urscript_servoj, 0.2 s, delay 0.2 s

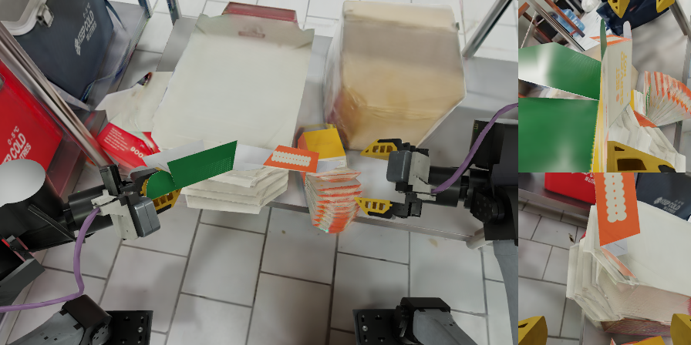R joints -1 59 72 -63 -64 -69, 208 -185 350, 30 89 -34, 92 -17 35, 64. L joints -37 49 66 -31 27 45, 176 105 399, 42 -88 -21, -76 -22 -62, 2. Camera -34 -18 875, 43 0 -90, -1 -100 0
servoj([-0.0176, 1.0298, 1.2561, -1.0931, -1.1155, -1.1979]) # right
rq_move(79) # right
servoj([-0.6485, 0.8477, 1.1461, -0.5348, 0.4677, 0.7938]) # left
rq_move(251) # left

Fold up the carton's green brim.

servoj([-0.0120, 1.0126, 1.2531, -1.0595, -1.1157, -1.2184]) # right
rq_move(78) # right
servoj([-0.6511, 0.8453, 1.1217, -0.4854, 0.4520, 0.7744]) # left
rq_move(255) # left
